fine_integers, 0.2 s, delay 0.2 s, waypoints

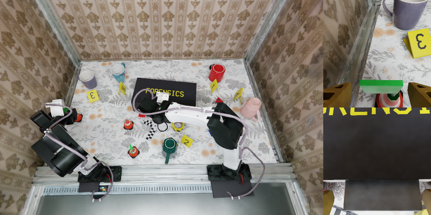R 301 9 90, 63 -7 -77, -13 -99 -2, 92. L 296 499 100, 85 13 -50, 15 -99 0, 56. Camera -159 8 901, 51 0 -86, -1 -100 -1
30081,879,9030,29233,-2046,10557,9196,29636,49908,9984,-26526,-1928,-15225,5597

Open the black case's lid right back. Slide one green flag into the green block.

30069,782,9079,29204,-1977,10589,9299,29510,49825,9970,-26493,-2000,-15272,5682
